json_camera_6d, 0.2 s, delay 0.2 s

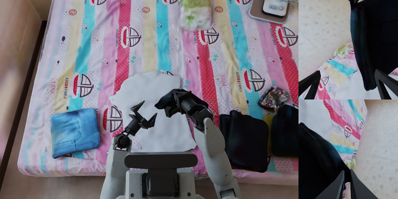R 127 -27 1091, -41 -49 77, -23 -76 -61, 10. L 0 46 1165, 62 -72 30, 67 69 28, 89. Camera 1418, -1 -41 -91
{"right": {"position": [0.127, -0.027, 1.091], "rotation": [-0.881, 0.428, -0.202, -0.230, -0.761, -0.607], "gripper": 0.010}, "left": {"position": [0.000, 0.046, 1.165], "rotation": [0.412, -0.028, -0.911, 0.667, 0.690, 0.281], "gripper": 0.089}}

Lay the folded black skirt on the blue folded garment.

{"right": {"position": [0.111, -0.037, 1.091], "rotation": [-0.854, 0.473, -0.219, -0.244, -0.734, -0.633], "gripper": 0.000}, "left": {"position": [0.000, 0.046, 1.165], "rotation": [0.412, -0.029, -0.911, 0.668, 0.690, 0.280], "gripper": 0.090}}
